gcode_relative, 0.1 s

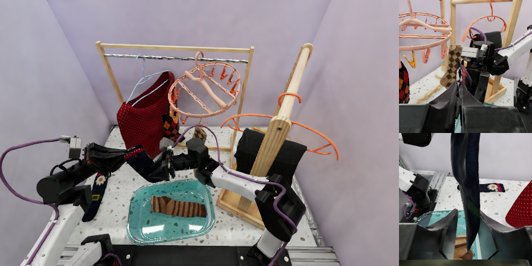R 229 123 280, -13 99 -2, 99 13 -2, 27. L 222 171 404, 42 -85 32, -90 -43 4, 4. Camera -121 -67 851, 69 2 -72, 1 -100 -1

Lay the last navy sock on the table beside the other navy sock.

T1 G91 G1 X0.0 Y0.0 Z-0.9 A-0.2 B0.2 C-0.1 S30.6
T2 G91 G1 X7.6 Y15.9 Z-2.6 A1.8 B1.2 C5.1 S0.0
